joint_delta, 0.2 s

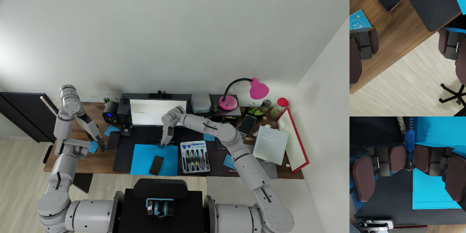R joints -5 109 147 39 124 -53 -38, 551 79 17, 0 30 -95, -100 8 2, 18. L joints -149 -73 112 -105 -70 149 -22, 436 449 219, -10 -1 -99, -64 -76 7, 102. Camera -104 -39 1334, 57 1 -82, 3 -100 1

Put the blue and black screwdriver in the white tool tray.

R500500500500500500500499
